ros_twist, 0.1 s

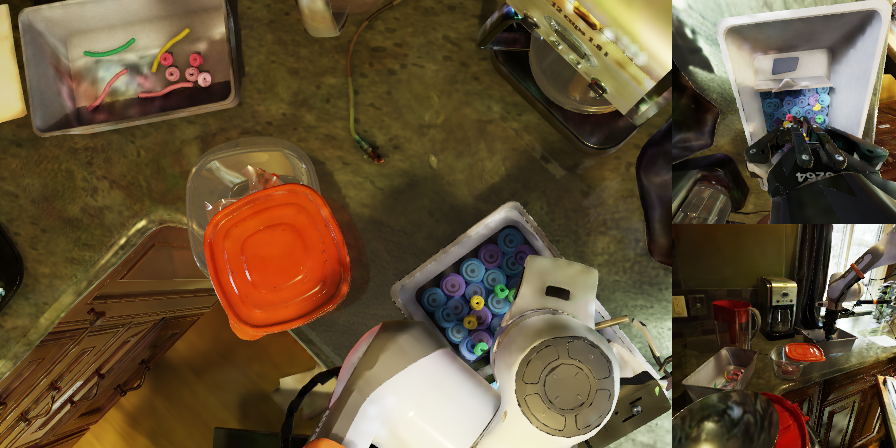R 397 -282 63, 1 1 -100, -57 82 0, 15. Camera 468 -213 999, 5 16 -99, 6 -99 -16

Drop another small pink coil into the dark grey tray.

twist: {linear: {x: 0.080, y: 0.094, z: 0.112}, angular: {x: 0.00, y: 0.00, z: 0.00}}
gripper: {position: 0.000}
